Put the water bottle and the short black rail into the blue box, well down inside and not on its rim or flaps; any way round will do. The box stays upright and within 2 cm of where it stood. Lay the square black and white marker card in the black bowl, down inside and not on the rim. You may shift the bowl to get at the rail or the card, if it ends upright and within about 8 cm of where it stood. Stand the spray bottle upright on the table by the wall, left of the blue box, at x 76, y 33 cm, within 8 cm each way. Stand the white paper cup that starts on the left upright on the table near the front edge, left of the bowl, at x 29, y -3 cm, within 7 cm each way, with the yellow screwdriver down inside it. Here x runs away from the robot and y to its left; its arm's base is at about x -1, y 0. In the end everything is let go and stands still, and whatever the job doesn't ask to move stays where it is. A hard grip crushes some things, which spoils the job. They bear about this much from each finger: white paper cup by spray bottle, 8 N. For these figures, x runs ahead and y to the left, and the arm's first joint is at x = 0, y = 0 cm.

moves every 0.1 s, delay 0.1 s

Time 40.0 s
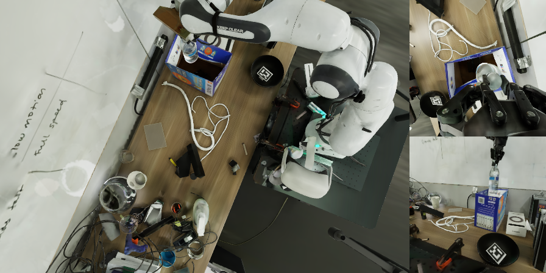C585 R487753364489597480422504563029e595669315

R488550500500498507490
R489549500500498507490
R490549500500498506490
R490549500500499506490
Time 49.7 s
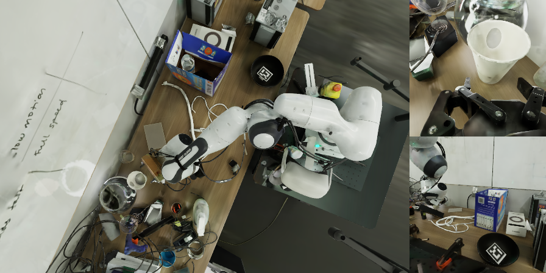C585 R432842227438562452439500579088e560742282

R498503498499497501500
R500504499
R500503499
hold
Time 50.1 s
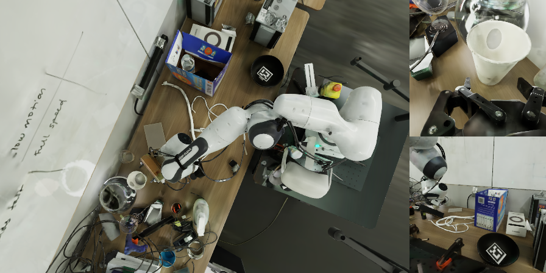C585 R431842227439562451437499578088e560743282

hold
R500497499
R500497499
hold
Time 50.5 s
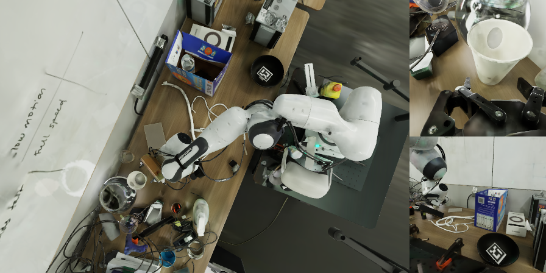C585 R431843226439561450437500577088e560744282

hold
R502501501
R502501500
R502501500
hold
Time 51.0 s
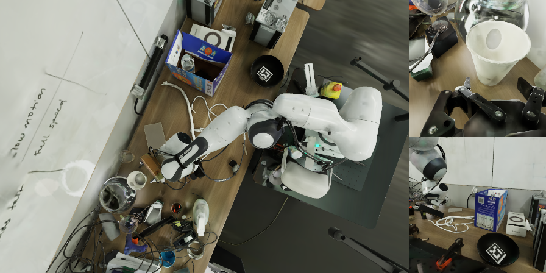C585 R431842227439561450437500578088e560744282

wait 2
R498500497
R495500495
R492501493
R489501492
R486502492
R484502492
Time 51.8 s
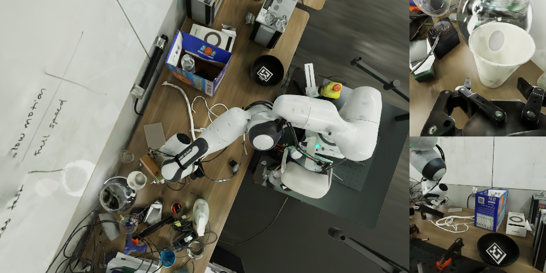C585 R430842225439561449436501577088e560745280

R483502492
R482502492
R482501492
R482500492
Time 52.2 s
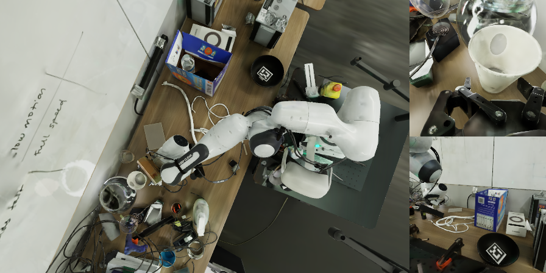C585 R428843222440562449436501577088e561748275

R485499494
R488498496
R491497498
R493496499
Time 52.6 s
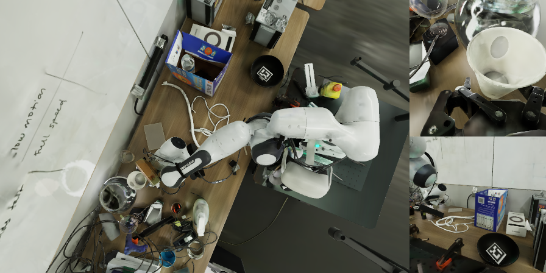C585 R426844221440562449436501577088e563754269

R494495500
R494495499
R494495499501501500493
R495495500501501501493
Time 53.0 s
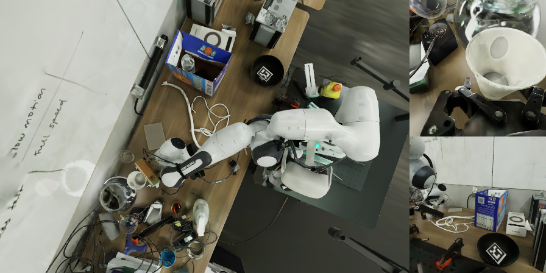C585 R425844220440562449436501577087e564755267

R496496501501501501494
R498498502
R499500504
R500501504
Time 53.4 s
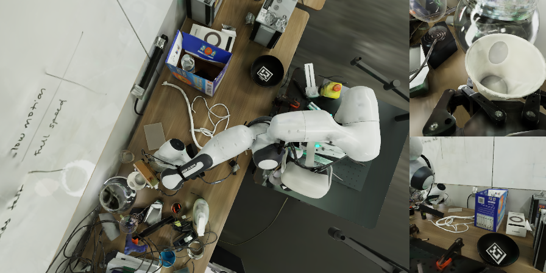C585 R424843220439562450437500577080e565756266

R501501502
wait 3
R501493501
R501485500
R501477499
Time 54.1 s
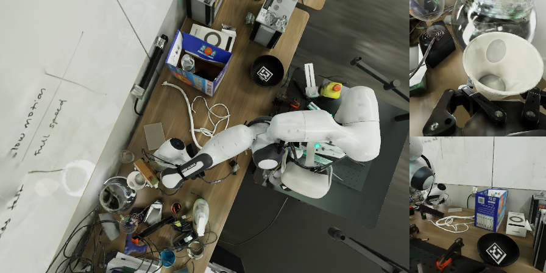C585 R424843221439562451437499578080e565756266

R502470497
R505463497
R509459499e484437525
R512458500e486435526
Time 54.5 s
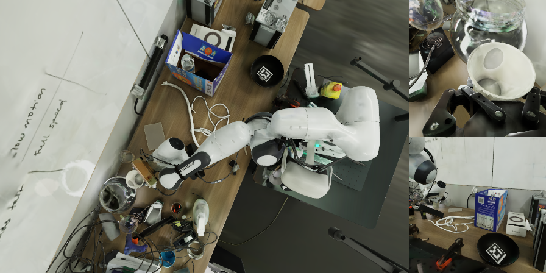C585 R422837222437561452439499579080e562749270

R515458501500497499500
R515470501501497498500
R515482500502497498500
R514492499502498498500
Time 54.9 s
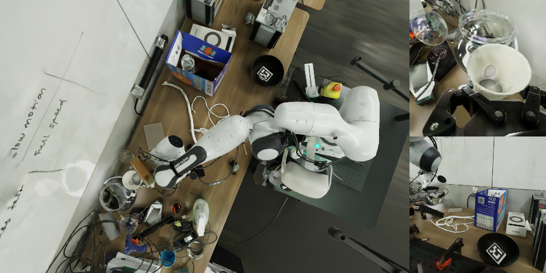C585 R422827223438560450438501579080e559737274

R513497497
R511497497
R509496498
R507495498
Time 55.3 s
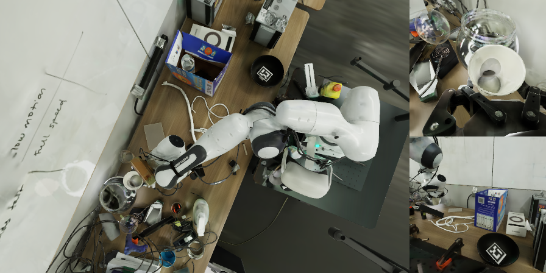C585 R424826223438561451438501578080e559734276

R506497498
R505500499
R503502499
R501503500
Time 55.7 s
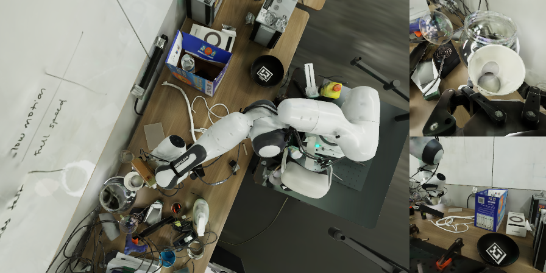C585 R426825222439562451437500578080e558731277

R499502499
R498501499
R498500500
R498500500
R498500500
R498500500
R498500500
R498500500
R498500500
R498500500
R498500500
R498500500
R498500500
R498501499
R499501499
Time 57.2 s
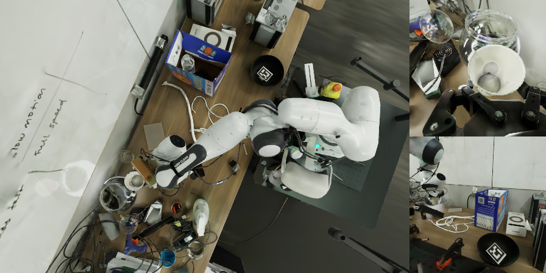C585 R426825222439562451437500578080e558731277

R499502499
R499502499
R499502499
hold
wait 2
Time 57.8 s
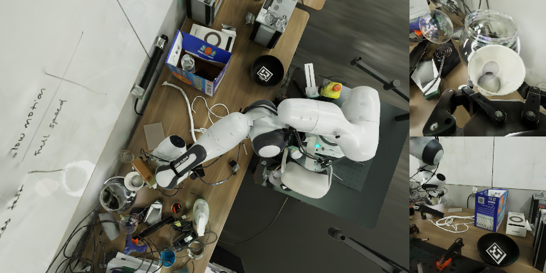C585 R426825222439562451437500578080e559731277

hold
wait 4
R505502503
R508505506
R512507509
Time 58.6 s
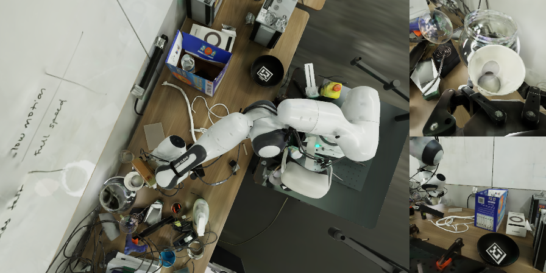C585 R426825222439562451437500578080e559731277

R515508511
R518508511
R519508510
R517509507
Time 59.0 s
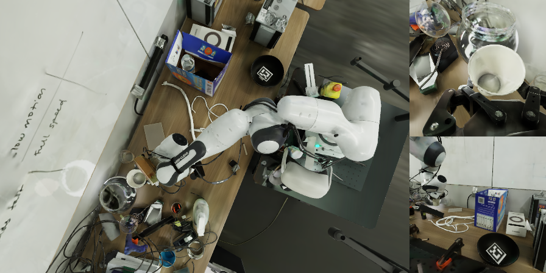C585 R428829226439562451438499578080e558732280

R515510504
R512512501
R510513499
R507514498
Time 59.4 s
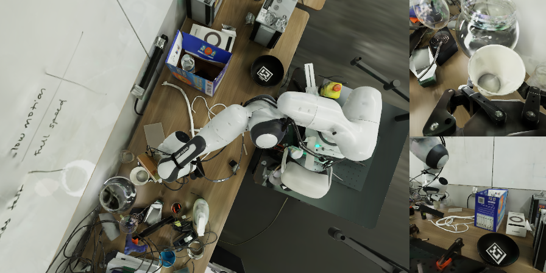C585 R430833228439562451437500578080e559734283

R505514498
R502513499
R499513499
R498513499
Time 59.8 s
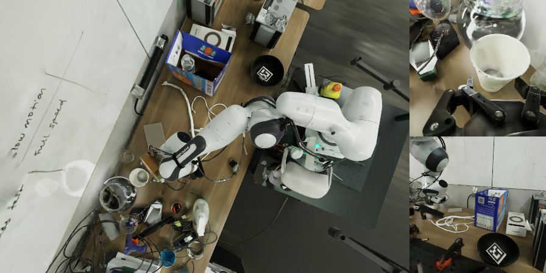C585 R433838228440563451437501578080e559737283

R497512498
R497508497499499502507
R497503496499499502507
R496498496499499502506
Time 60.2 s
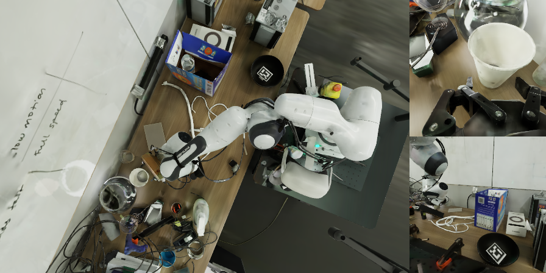C585 R433843228440563451437500578085e559740282

R496496496
R497495495
R498495495
R499497496
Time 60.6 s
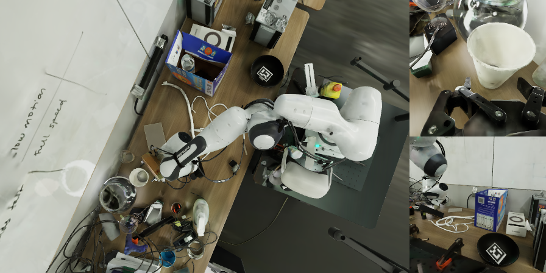C585 R432842228439563451437500578087e559741282

R500498498
hold
hold
hold
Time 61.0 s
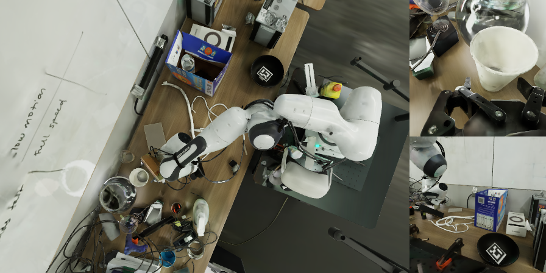C585 R432842227439562451437500578087e559742282

hold
hold
hold
hold
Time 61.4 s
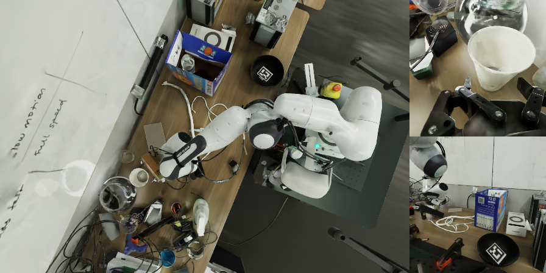C585 R432842227439562451437500578087e559742282

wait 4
R500499500499498501500
R499497500498497503500
R498495501496497505500
R497495503495497505500
R497496503495497505500
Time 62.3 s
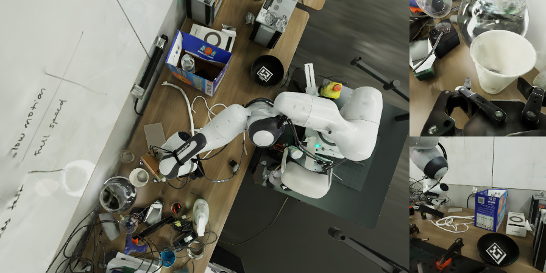C585 R431840227438559448435499576087e560743284

R498497503495497505500
R499498501497498503500
Re501502502
R501501498
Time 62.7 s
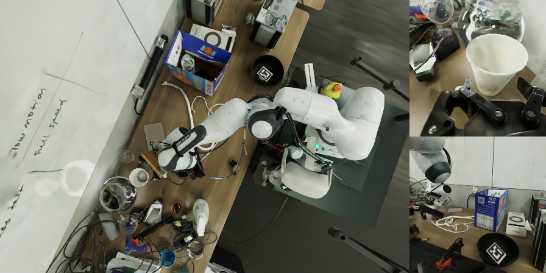C585 R430839228437554443433500574087e560745288

R500500497
R498502496
R496504495
R493506494
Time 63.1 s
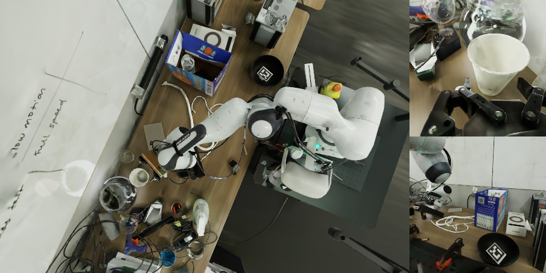C585 R431839227438553442432500573087e561746288

R491508495
R490510496
R489511497
R488510497
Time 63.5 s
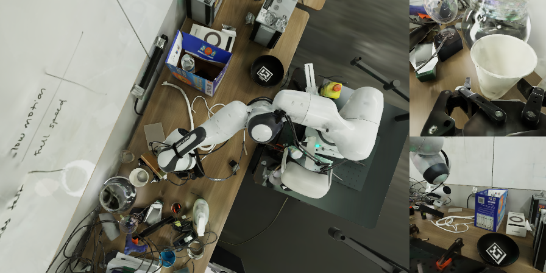C585 R430840225438553442431500572087e561747285

R488509497
R488509497
R488508497e506517464
R490506499e505514469
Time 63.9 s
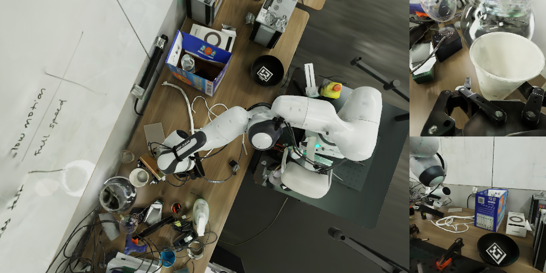C585 R428843223438553442431500573087e561750280

R491503500
R491498500
R492498502
R494499503
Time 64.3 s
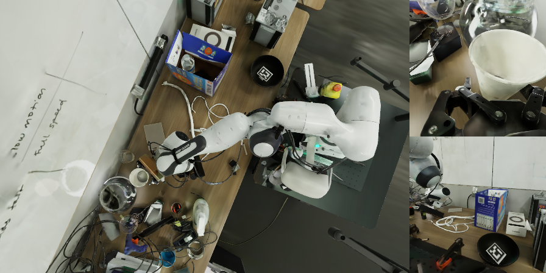C585 R427844222438553442431500573087e562752275

R495500503
R496500502
R498500500
hold
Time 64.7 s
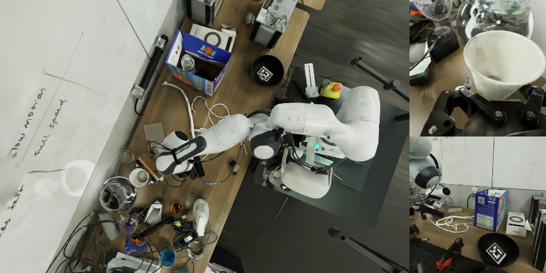C585 R426844223438553443432500574087e563753273

hold
hold
hold
hold
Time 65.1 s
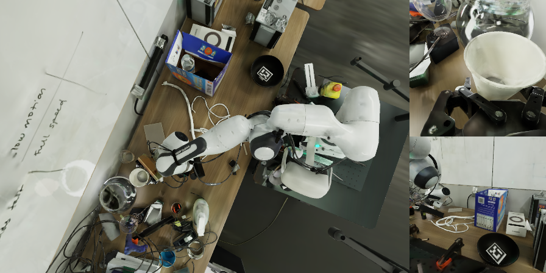C585 R426844223437553443433500574087e563753273

hold
hold
R500500501500500500493
R500500501500500500493
R500500501500500500494
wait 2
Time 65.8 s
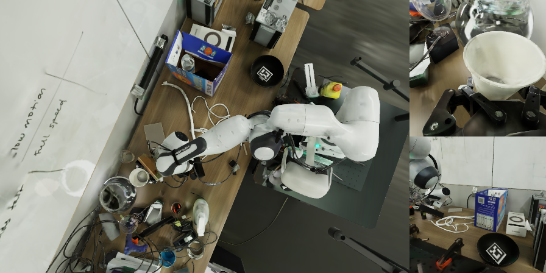C585 R426844223437553443433500574080e563753273

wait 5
R501496499
R501492499
R501488499
R501484499
R501481499
R501480499
R502480498
